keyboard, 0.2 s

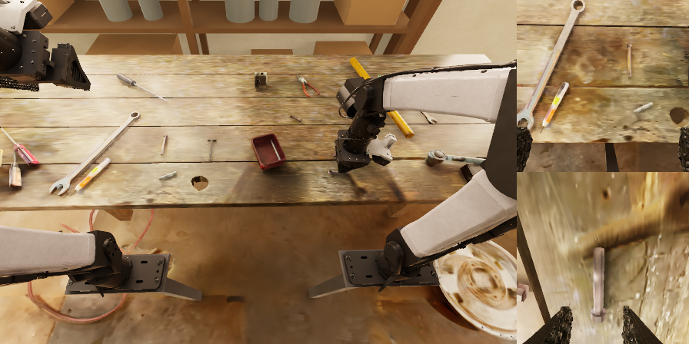R 241 514 350, 0 100 -1, -8 -1 -100, 34. L -358 256 349, 0 89 45, 100 -1 2, 94. Camera 556, 1 84 54, 100 -1 0

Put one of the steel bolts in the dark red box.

R> f11
